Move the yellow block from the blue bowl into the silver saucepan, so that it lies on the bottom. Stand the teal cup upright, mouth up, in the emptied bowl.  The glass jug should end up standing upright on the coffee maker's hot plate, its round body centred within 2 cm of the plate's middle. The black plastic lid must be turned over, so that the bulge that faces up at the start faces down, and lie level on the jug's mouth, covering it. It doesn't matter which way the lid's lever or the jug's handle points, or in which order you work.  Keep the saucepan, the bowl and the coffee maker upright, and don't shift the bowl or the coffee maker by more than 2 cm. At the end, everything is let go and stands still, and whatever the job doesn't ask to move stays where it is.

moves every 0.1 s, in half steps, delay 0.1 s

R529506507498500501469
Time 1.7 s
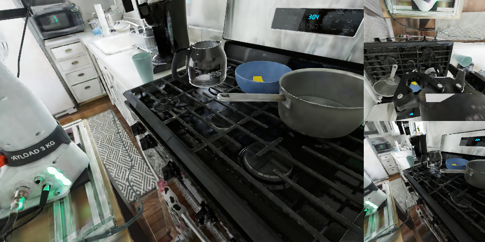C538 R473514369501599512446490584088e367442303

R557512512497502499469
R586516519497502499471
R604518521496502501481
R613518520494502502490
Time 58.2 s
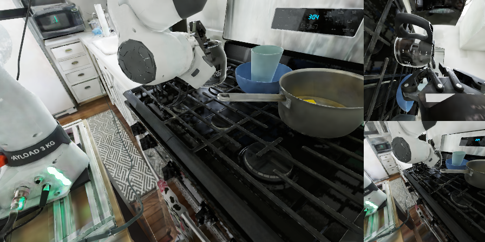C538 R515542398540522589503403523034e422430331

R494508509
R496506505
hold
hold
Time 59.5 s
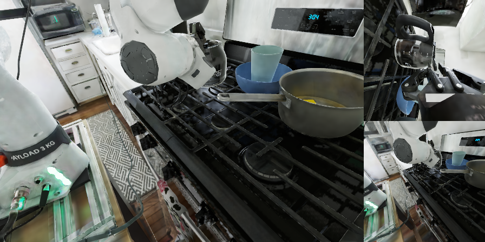C538 R514543399539523589503403523022e423430332

R498500501500500500477
R499500498500500500487
R499500498500500500495
hold
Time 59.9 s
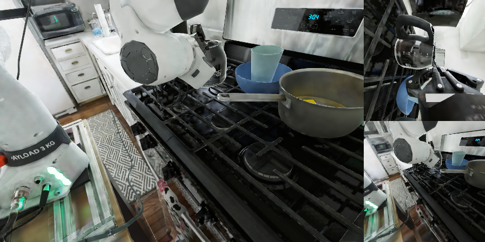C538 R514543400539523589503403523005e423430332

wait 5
R497482499503500501496
R497464499506500501496
R494452502517502503496
R491440501528502505496
R487438502536504510496
R484440499540506512496
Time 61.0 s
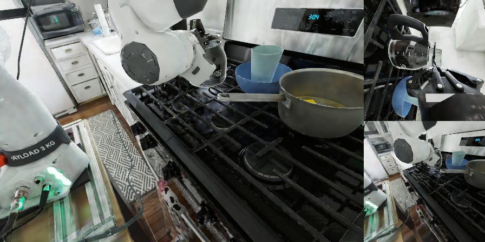C538 R514537401538514591503401514005e422430331

R489456495549510554496
R493470493557512597496
R497482492564510628496
R501486494567510643496
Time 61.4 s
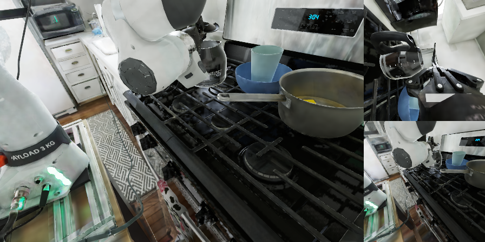C538 R513534401539506592528404494005e422430330

R499488496569510654496
R499490496570510658496
R498490497572508662496
R496490498574508665496
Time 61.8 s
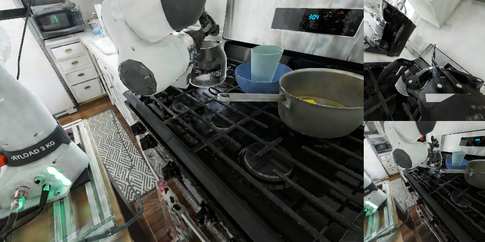C538 R513533400540505592580449468005e422430330

R496490498574508668496
R494492499576508671496
R493492500577506673496
R493492500578506677496
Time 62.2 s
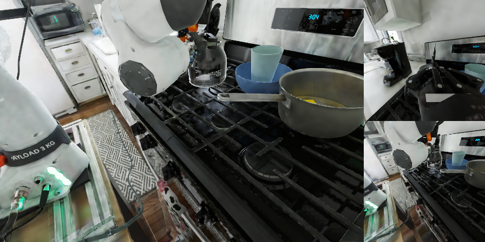C538 R514533400540504591586532460005e422430330

R491492501580506680496
R491492501581506682496
R472506509577502644496
R456518518570500605496
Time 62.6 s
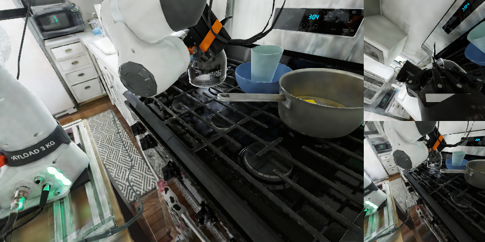C538 R513533400540504591547585476005e423430330

R458524517551502564496
R461536514538502537496
R469534514530502523496
R475530513526502516496
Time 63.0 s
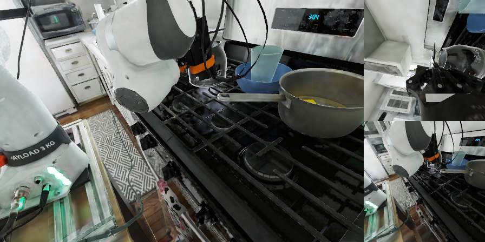C538 R507535402541493591517599500005e428431333

R484530511521502512496
R490530510514502510496
R492528510509502506496
R495520511505502504496
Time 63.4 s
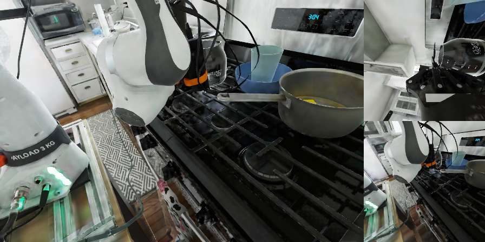C538 R504539402542486589511599510005e437435338

R498518511
R500518510
R501520509
R502520511
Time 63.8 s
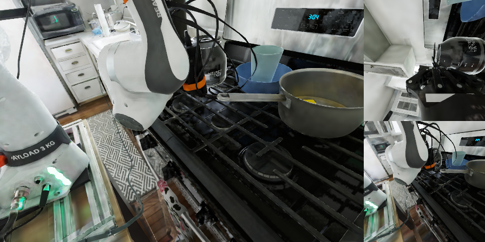C538 R503541402543485589511599511005e440436340

R502516511
R505512511
R505506511
R505504511
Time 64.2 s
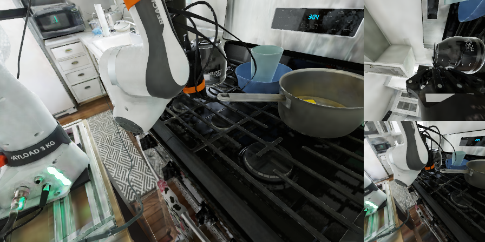C538 R503543402543485589511599511005e441437341

R504502509
R502504511
R501504509
R502504506
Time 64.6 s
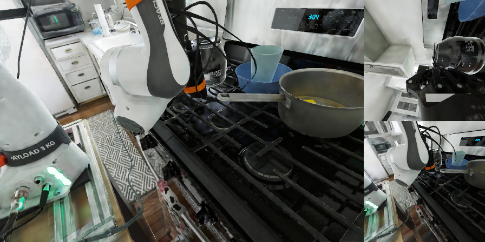C538 R503543403543485589511599511005e442438341

R502502503
hold
hold
hold
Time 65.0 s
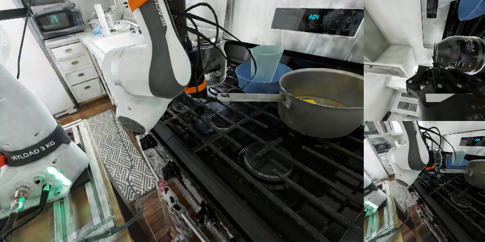C538 R503543404543485589511599511005e442438342

hold
R499498498501500502520
R499498498501500502520
R499498498501500502520
R499500498501500502517
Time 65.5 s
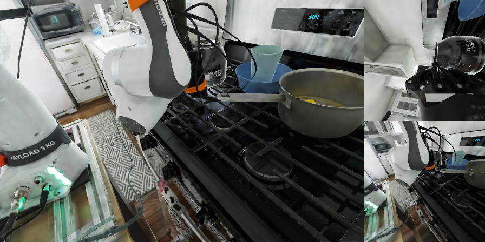C538 R503543404543485589511599512012e442438342

R499500498501500502508
hold
hold
hold
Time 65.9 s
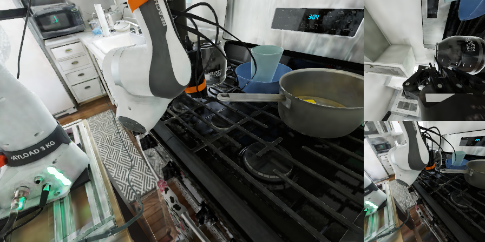C538 R503543404543485589511599512025e443438342

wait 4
R490504478
R481506458
R472512449495496496500
R467516445490492492500
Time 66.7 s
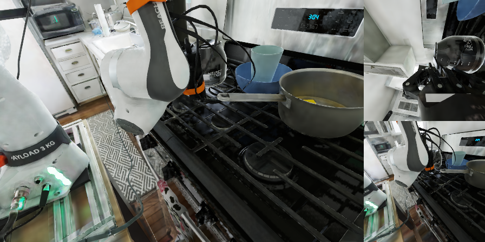C538 R502544402543485589509599512025e443438341

R466518465479484483500
R465520485471478476500
R466524499465472470500
R470522509460470467500
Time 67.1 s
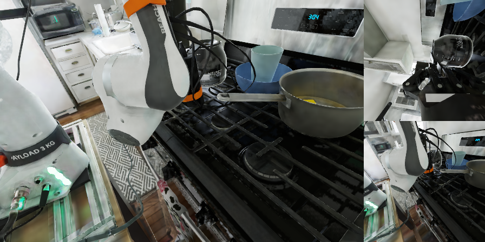C538 R496548396535491593514599505025e443438338

R478516510461468464500
R481510511461468461500
R482506510462468458500
R482506510463466457500
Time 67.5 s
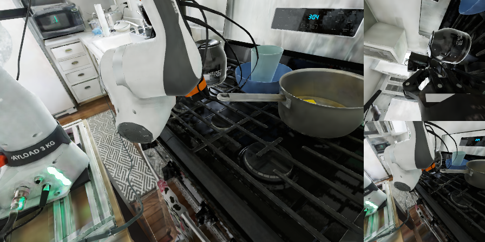C538 R493551397523500597526596494025e441437337

R485504510467466455500
R488502511468466454500
R491504508472466452500
R491504508473466450500
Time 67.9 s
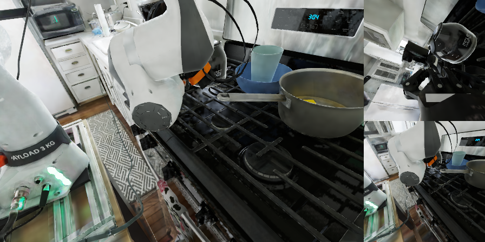C538 R490552399507511599547587486025e437435336

R494504509475466449500
R496506508478466450500
R498506508481466448500
R498506508484464448500
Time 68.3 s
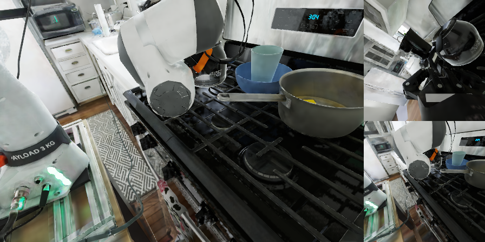C538 R489552401497518598564576488025e435434336

R501508509485464447500
R502512511487464449500
R504516509488464447500
R505520511491464448500
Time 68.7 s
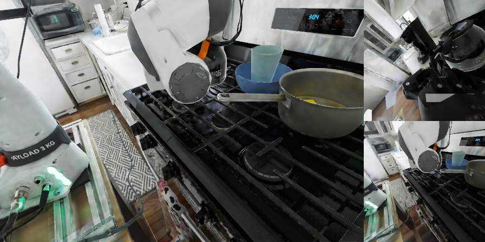C538 R488552402486524596582558498025e435434337

R505524511494462448500
R507530510497462449500
R507530507496470462500
R507530507497472463500
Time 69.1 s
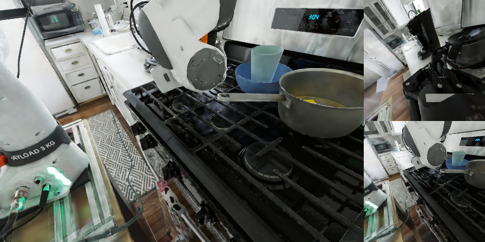C538 R488553404478528594591541509025e436435338

R506528505498470462500
R506524505499474467500
R507518503499480477500
R507514503499486484500
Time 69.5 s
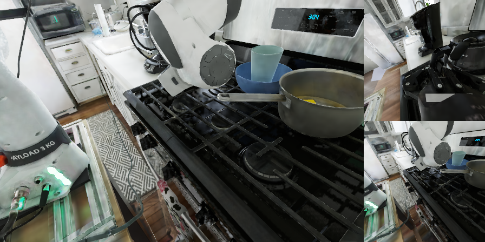C538 R488556405472530591594528519025e439436340

R504510499498490489500
R504506499498490489500
R504504499499492491500
R504504499497492492500
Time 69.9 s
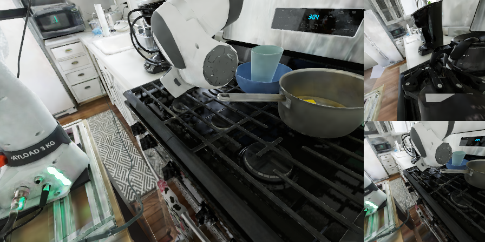C538 R488557405471531591594525521025e440437341

R504504499498494494500
R503504498498496497500
R503504498
R502504496
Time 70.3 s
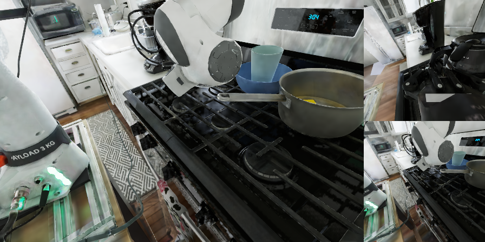C538 R488557405470532590594523524025e440437341

R501502497
hold
hold
hold
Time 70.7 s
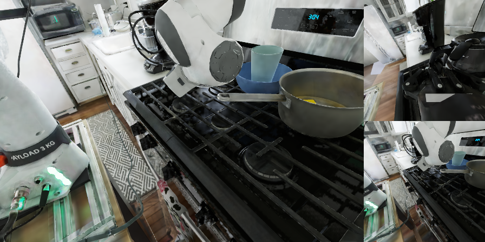C538 R489558405470532590594523524025e441437341

hold
R500500500500500500513
R500500500500500500513
R500500500500500500511
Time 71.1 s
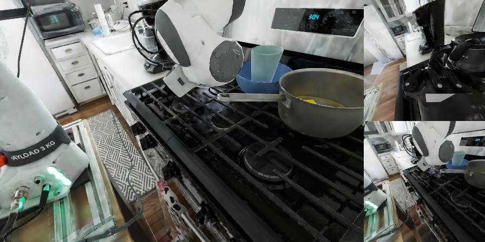C538 R489558405470533590594523524031e441437342

hold
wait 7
R495504511
R493508522
R488510532
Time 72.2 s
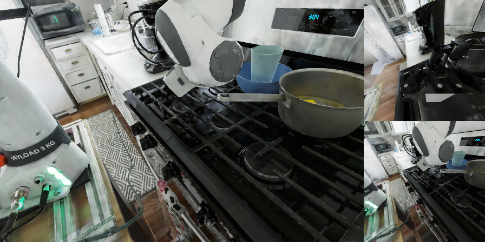C538 R488558405469533589594523524038e441437342

R489514537
R492514534
R493512529
R495508525501506497500
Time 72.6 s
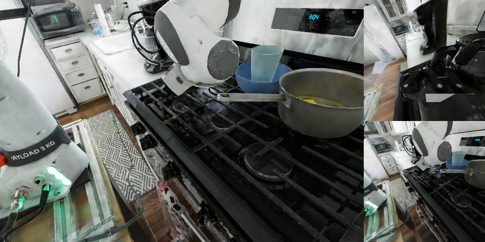C538 R486559409467533589594524526038e441438343

R495506521501506497500
R492504520502506499500
R489502520
R491500518
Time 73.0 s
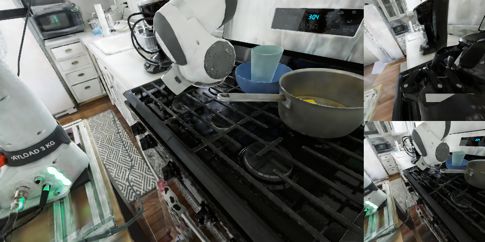C538 R485559412468532589594524526038e441438344

R493500515
R498500511499506498500
R498498508501506497500
R500498507501506497500
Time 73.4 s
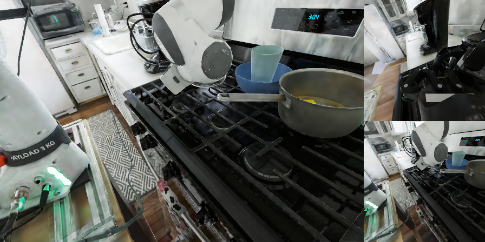C538 R484560413468533589594524526038e440438345

R500496507502506499500
R499496506
R498494504
R500494500
